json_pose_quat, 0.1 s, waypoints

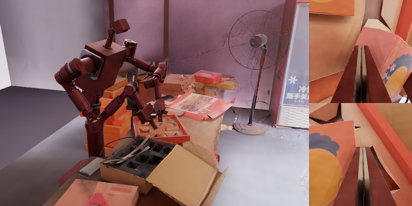R 437 -179 106, 55 2 -83, -3 -100 -4, 0. L 439 -74 94, 27 -51 -82, 45 -68 58, 0. Camera 977 -1679 846, -32 88 -34, 94 34 0
{"right": {"position": [0.437, -0.179, 0.106], "rotation": [0.016, -0.957, 0.022, -0.288], "gripper": 0.000}, "left": {"position": [0.439, -0.074, 0.094], "rotation": [0.296, 0.915, 0.267, 0.063], "gripper": 0.000}}

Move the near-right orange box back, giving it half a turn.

{"right": {"position": [0.439, -0.178, 0.106], "rotation": [0.019, -0.957, 0.015, -0.288]}, "left": {"position": [0.440, -0.075, 0.095], "rotation": [0.298, 0.914, 0.269, 0.064]}}
